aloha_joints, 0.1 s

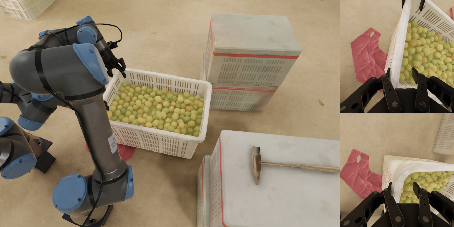R joints -54 -121 -80 -91 72 21, 543 83 282, 0 -46 -89, 51 -76 40, 57. L joints -118 -72 -151 -17 92 -53, 334 1 288, 50 -10 -86, 52 -76 39, 57. Camera 42 -585 1073, 48 32 -82, 56 -83 0
[-2.054, -1.260, -2.633, -0.288, 1.600, -0.927, 0.65, -0.946, -2.109, -1.398, -1.581, 1.265, 0.364, 0.65]

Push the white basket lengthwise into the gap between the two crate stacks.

[-2.063, -1.260, -2.627, -0.282, 1.598, -0.934, 0.64, -0.954, -2.099, -1.403, -1.585, 1.255, 0.361, 0.64]
